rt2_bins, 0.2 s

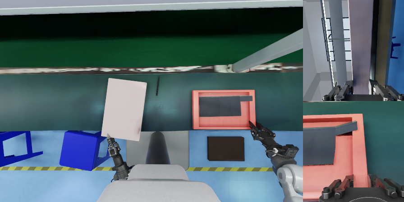R 197 -508 33, 58 0 -82, -1 -100 0, 28. L 132 266 28, 94 33 1, 1 0 -100, 30. Camera 296 0 849, 2 4 -100, -1 -100 -4

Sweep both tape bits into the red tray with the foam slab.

0 129 128 125 128 128 128 255 128 128 124 127 127 130 255
